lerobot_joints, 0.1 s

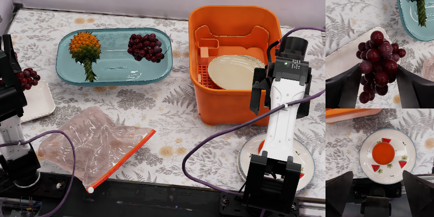R joints -8 48 59 -69 -3 -3, 169 -321 204, 53 -4 -85, -7 -100 0, 87. L joints 39 77 59 -42 39 25, 287 418 160, 70 -24 -67, -6 -96 28, 55. Camera -694 -139 1145, 66 8 -74, 12 -99 0
{"right_j1.pos": -8.4, "right_j2.pos": 47.8, "right_j3.pos": 59.2, "right_j4.pos": -69.3, "right_j5.pos": -2.9, "right_j6.pos": -3.3, "right_grip.pos": 99, "left_j1.pos": 39.3, "left_j2.pos": 77.0, "left_j3.pos": 59.0, "left_j4.pos": -41.7, "left_j5.pos": 39.2, "left_j6.pos": 25.4, "left_grip.pos": 62}

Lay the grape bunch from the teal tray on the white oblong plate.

{"right_j1.pos": -8.4, "right_j2.pos": 47.8, "right_j3.pos": 59.2, "right_j4.pos": -69.3, "right_j5.pos": -2.9, "right_j6.pos": -3.3, "right_grip.pos": 100, "left_j1.pos": 47.2, "left_j2.pos": 80.0, "left_j3.pos": 50.9, "left_j4.pos": -35.5, "left_j5.pos": 44.0, "left_j6.pos": 34.9, "left_grip.pos": 15}
